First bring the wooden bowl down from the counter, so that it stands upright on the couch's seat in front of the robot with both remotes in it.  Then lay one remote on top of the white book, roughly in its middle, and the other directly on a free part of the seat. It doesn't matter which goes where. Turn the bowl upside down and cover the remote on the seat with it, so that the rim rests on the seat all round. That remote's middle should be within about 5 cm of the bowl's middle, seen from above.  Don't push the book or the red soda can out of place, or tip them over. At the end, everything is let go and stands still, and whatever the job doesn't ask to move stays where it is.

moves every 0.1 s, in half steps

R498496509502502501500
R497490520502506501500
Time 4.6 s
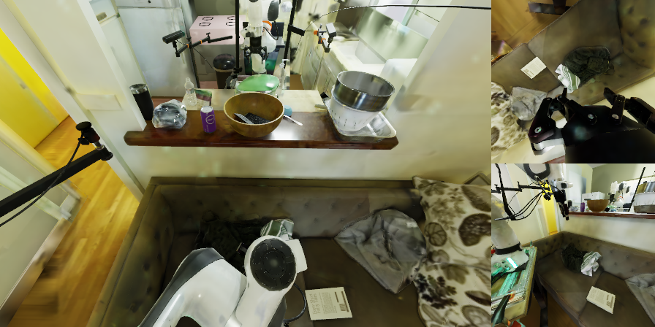C549 R513663290502597525415489552084e456565174

R492478547504514505500
R488468571505520506500
R483460591505524509500
R483460601505526509500
R482460605506528512500
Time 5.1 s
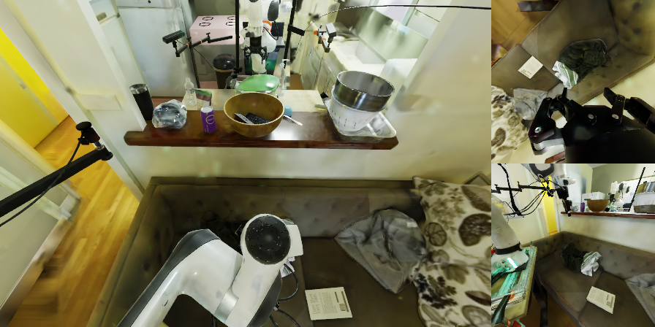C549 R512657299502596527421485560084e458563179

R487474579503522510500
R489474580504522508495
R488470581505524509495
R485462592507526511500
R487470579505522509500
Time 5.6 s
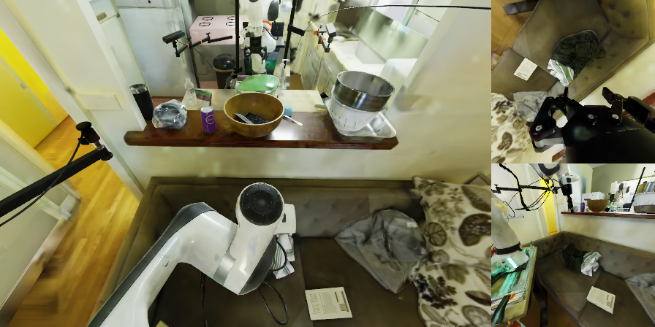C549 R509650315502595530432479570079e461561188

R490470581505522509500
R491468584505524509500
R491464594507528511500
R493470578505524509500
R493470581505524509500
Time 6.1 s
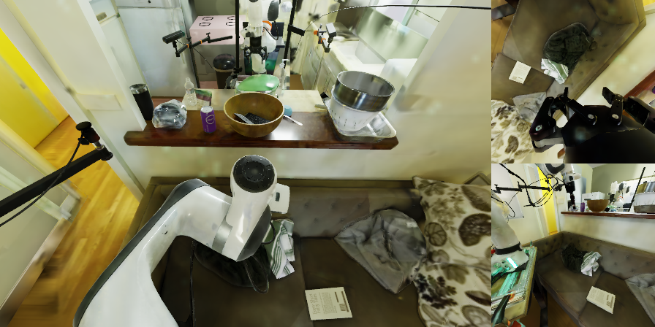C549 R506644328501594533442473577079e464559196

R495468585505524509500
R493464594505528509500
R496470578504522508500
R497470579502522507495
R498470582502524507495
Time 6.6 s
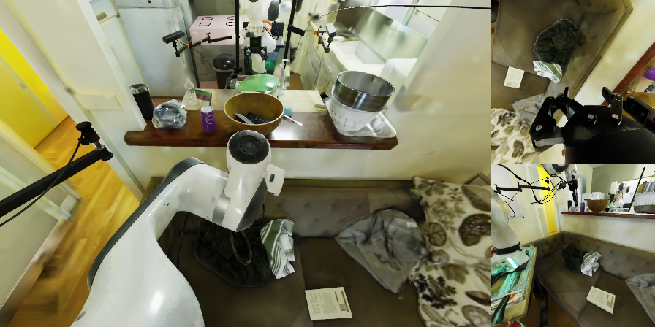C549 R503638342501593537454467583076e468559205

R497464589502528507500
R496472573502522507500
R497472576501522508500
R498470577501524508500
R497464586501528508500
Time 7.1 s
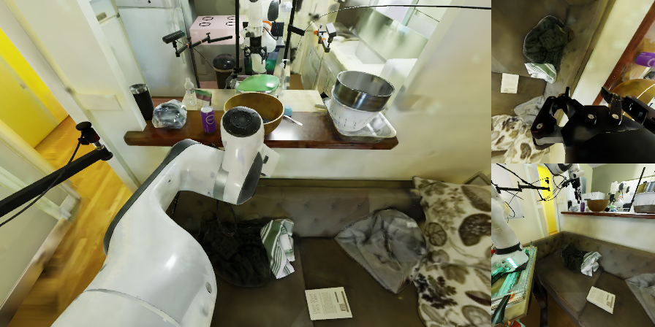C549 R501631356502591540467462587074e472560214

R496472570499522507500
R498474574501522508500
R502474580501524508500
R503470588500528510500
R502478572499522507500
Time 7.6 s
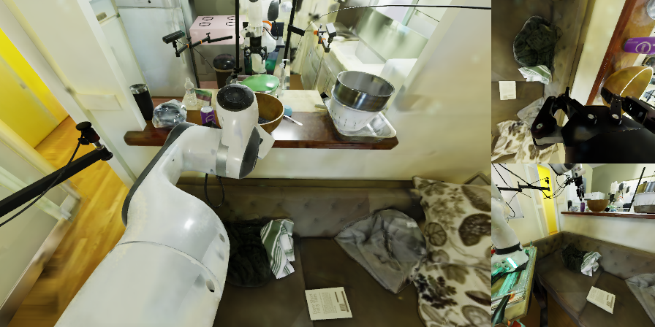C549 R501625370504590543481459589074e476562223

R502480580501522508493
R505482585501522508493
R505478595501524511494
R504484579501520508500
R509486583501520508500
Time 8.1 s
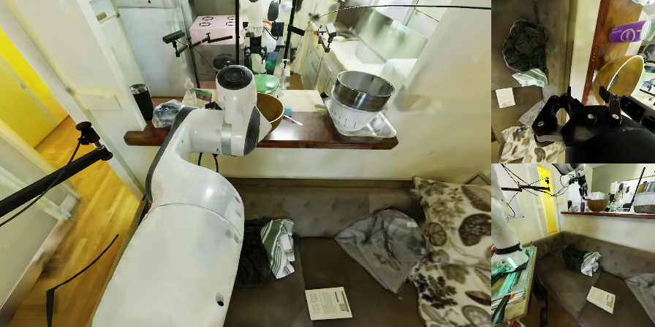C549 R501621382505589545492456589067e481567234

R514488587501522508500
R515488588501524508500
R516490578499520507500
R515494569501518506494
R513494561499516504494
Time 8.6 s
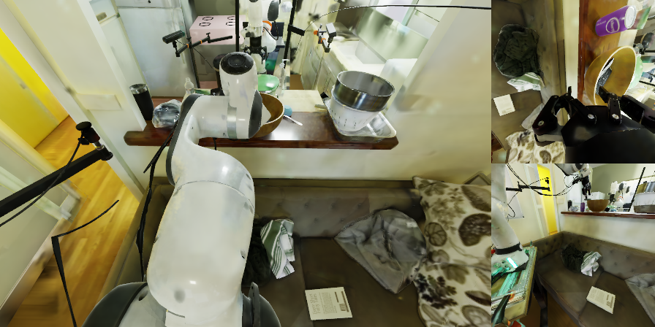C549 R503619396505588546504453588063e485575246

R512496553499514504500
R510496546498514503500
R509496537499512502500
R508498532499510502500
R508500526499510502500
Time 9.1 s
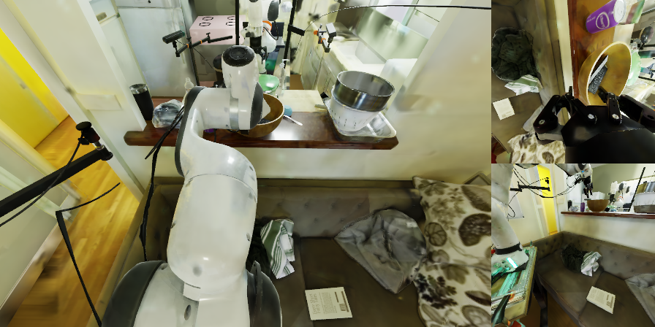C549 R504617403506588547510453588061e486581254

R507500523499510502500
R508500522499510502500
R507500521498508499500
R506502515498508499500
R505504509498506499500
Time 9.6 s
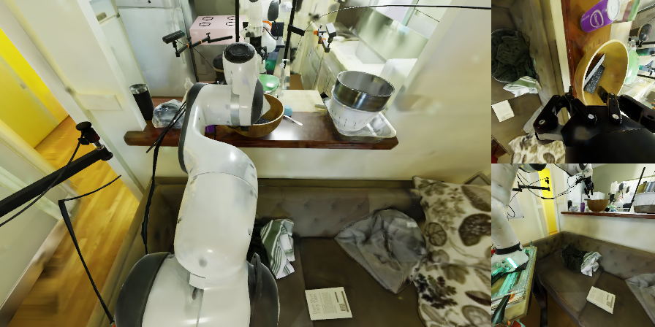C549 R504617407506588548512452587061e486584258

R505506504497506500500
R506506499496506499500
R504506498496506499500
R504504498496506499500
R503504500
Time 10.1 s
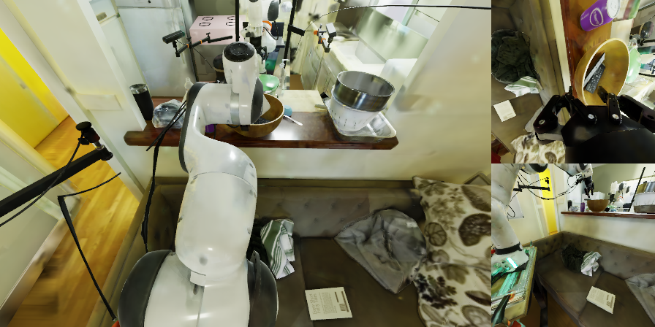C549 R505617407507588546514453587061e486585259

hold
hold
hold
hold
hold
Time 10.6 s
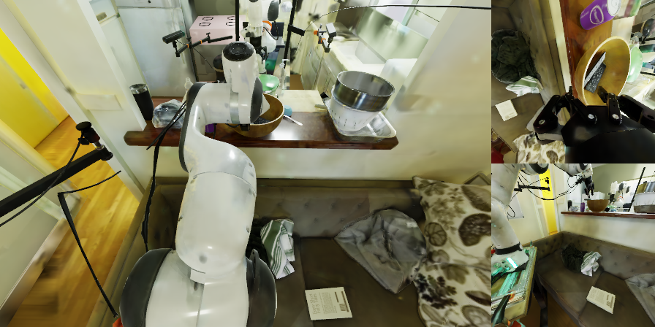C549 R505617407508589546515454587061e486587260

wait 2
R501510506
R501520511
R506544528503500500487
R511564541504500498487
R511556541506500499490
R510556546506500499492
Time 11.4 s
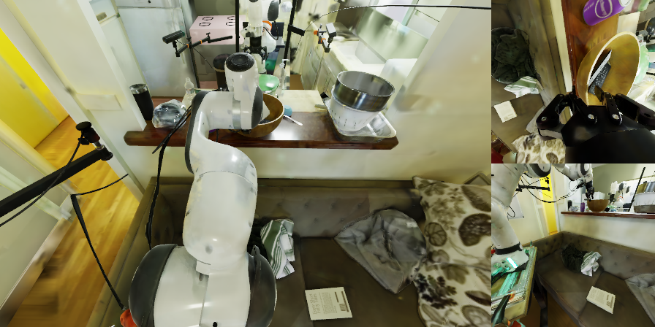C549 R506626410508589544515455588047e486590263

R512552547508500499493
R510540543508500499490
R507532536508500499500
R504518528506500499494
R503506522
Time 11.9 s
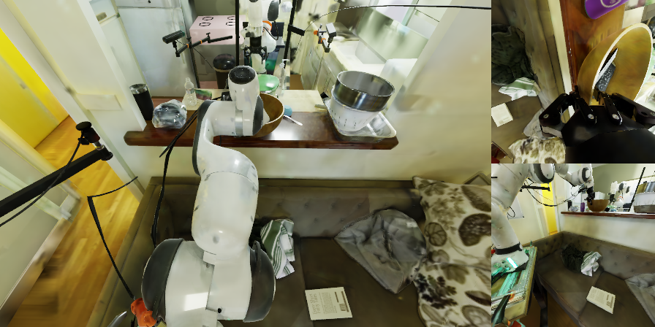C549 R507634415508589545515454588035e487595266

R502496517506500499464
R503494512506500499465
R503492510506500499467
R503490510506500499477
R501484511506500499481
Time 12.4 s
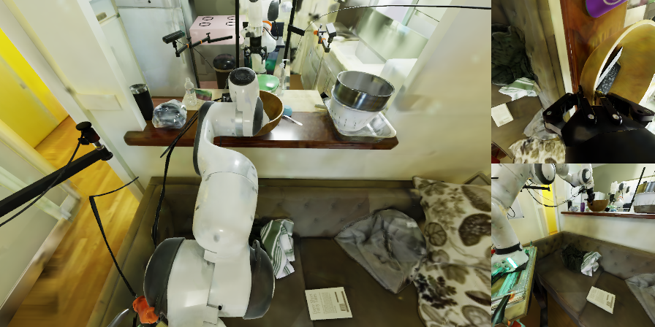C549 R507636415508589545515455588018e487596267

R501478511507500501482
R501476511507500501482
R501476511507500501482
R501468506507500501490
R501458498507500501490
R501444473506498499490
R499434446
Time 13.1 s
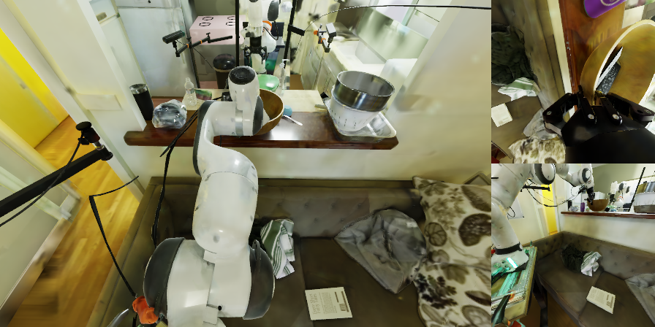C549 R508634415509589546515454587018e487595266

R500438444
R498448420502496501490
R496462401
R494474384500492503490
R492480400502492501490
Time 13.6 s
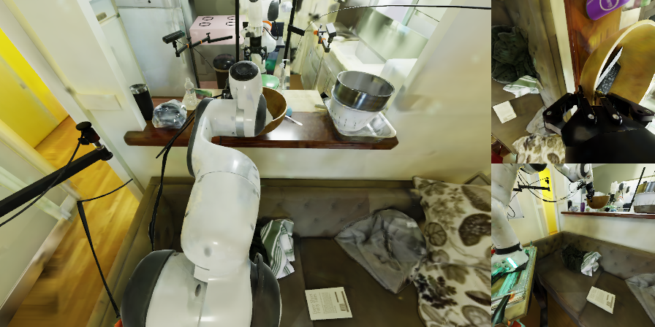C549 R509628406508589546515454587018e487584257

R490482391500490500490
R488484385501490498490
R487484376503490500490
R488484392503492500490
R489482387503492500490
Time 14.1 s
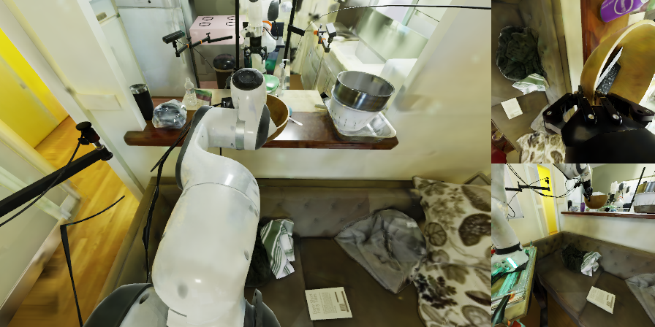C549 R509627391507589544514455588018e485572243

R489482383503490500490
R489482377504490498490
R489482393504492498490
R489482390505492496490
R489482387505492496490
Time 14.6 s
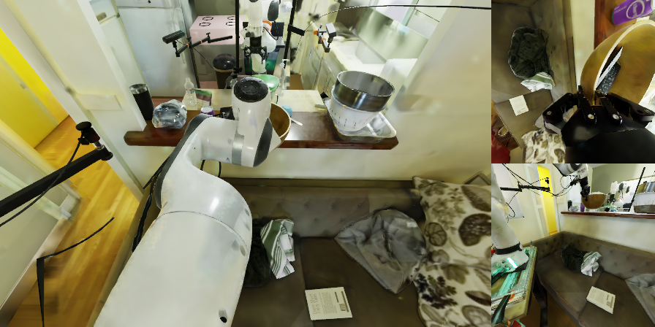C549 R509626377505590543512457589018e481565231

R491480381505490496490
R493480398505492496490
R498472405505492496490
R499468416507492498490
R500466422507490498490
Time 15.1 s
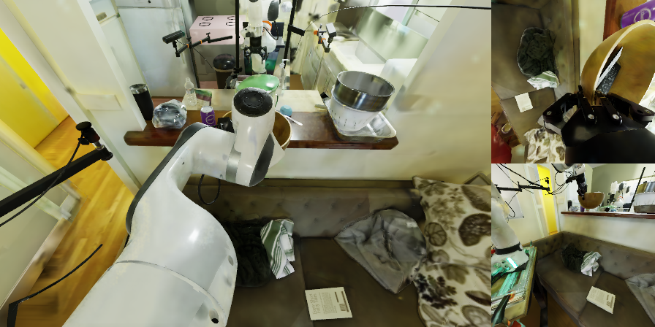C549 R509625362503590543509457590018e475561218

R499468429507490498490
R497470435505492496490
R494476445504492498490
R494470445503492500490
R496462444503490500490
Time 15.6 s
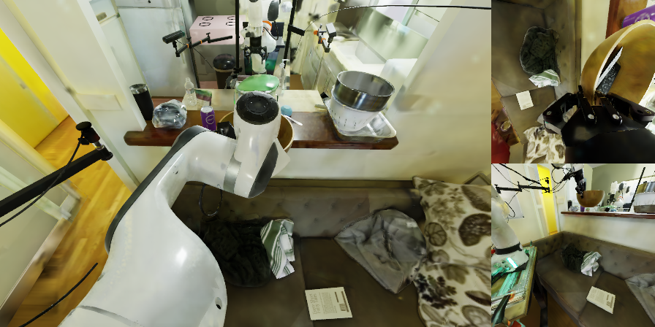C549 R510622355503590543506456590018e472560211

R497466452503490500490
R495470461506492499490
R492478471506494499490
R488486476504494501490
R489488479504494501490
